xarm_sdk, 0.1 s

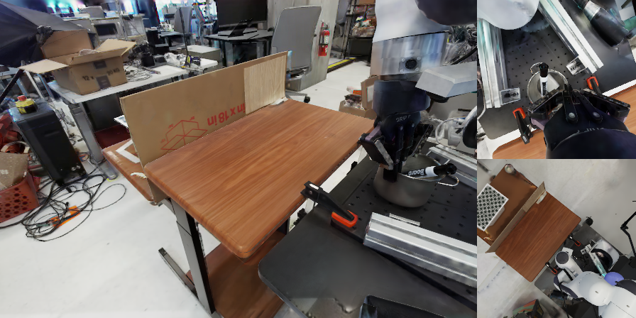R 250 53 58, -23 10 -97, 35 94 1, 4. Camera 185 460 326, 63 -53 -57, -67 -74 -5
arm.set_servo_cartesian([249.7, 52.7, 57.7, 179.1, -14.7, 159.5])
arm.set_gripper_position(42)

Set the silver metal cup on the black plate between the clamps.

arm.set_servo_cartesian([261.2, 52.3, 50.7, 179.8, -14.7, 159.3])
arm.set_gripper_position(0)
